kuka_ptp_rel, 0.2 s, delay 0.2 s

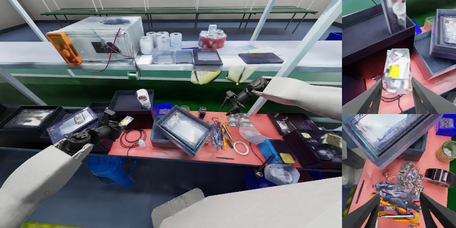R joints 4 -86 14 100 -37 -10 65, 467 -432 267, 9 61 -79, 97 -22 -6, 61. L joints 33 68 -50 -118 59 34 1, 568 185 299, 61 -52 -60, -71 -70 -12, 46. Torso joints -263. Base. Head -18 50. Camera 170 39 788, 59 -21 -78, -36 -93 -1

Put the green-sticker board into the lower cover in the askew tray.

R: PTP_REL {A1 0.63, A2 -0.49, A3 0.52, A4 -3.01, A5 0.07, A6 2.11, A7 0.14}
R: GRIP(62.1)
L: PTP_REL {A1 -1.73, A2 1.69, A3 1.55, A4 0.25, A5 3.16, A6 -2.15, A7 -3.96}
L: GRIP(31.8)
